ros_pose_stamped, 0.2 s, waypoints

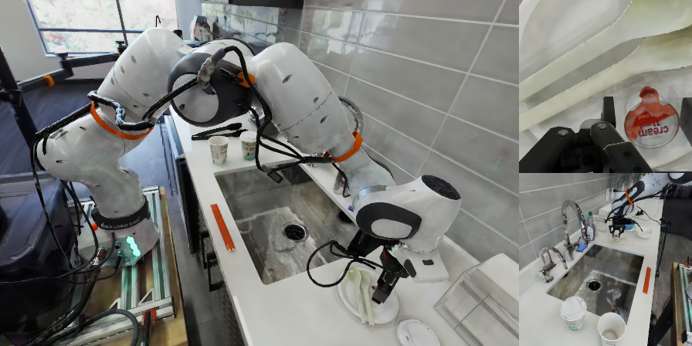R 581 -384 25, -1 0 -100, 88 48 -1, 48. Camera 126 -602 628, 33 76 -56, 93 -36 6
pose: {position: {x: 0.5815, y: -0.3841, z: 0.0248}, orientation: {x: -0.509, y: -0.861, z: 0.003, w: 0.002}}
gripper: {position: 0.0479}

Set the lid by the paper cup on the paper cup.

pose: {position: {x: 0.5851, y: -0.4189, z: 0.0881}, orientation: {x: -0.509, y: -0.861, z: 0.002, w: 0.000}}
gripper: {position: 0.0882}
